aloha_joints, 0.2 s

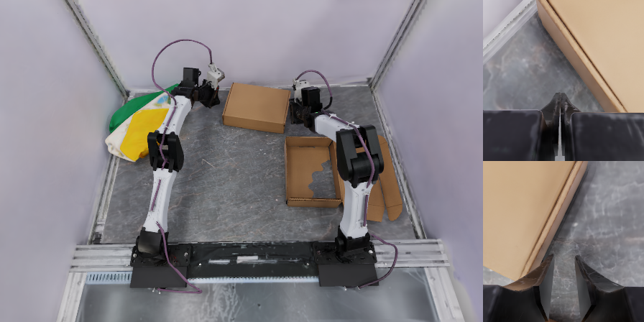R joints 11 121 82 0 -2 0, 541 -190 70, 75 20 -63, 23 -97 -4, 25. L joints -9 162 154 -36 31 25, 645 133 55, 53 -60 -60, -74 -67 2, 0. Camera -163 -2 982, 48 3 -88, -1 -100 -4
[-0.151, 2.828, 2.687, -0.635, 0.538, 0.443, 0.00, 0.194, 2.119, 1.431, 0.009, -0.042, -0.003, 0.29]

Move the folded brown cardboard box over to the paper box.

[-0.151, 2.828, 2.687, -0.634, 0.538, 0.443, 0.00, 0.175, 2.165, 1.468, 0.065, -0.021, -0.021, 0.30]
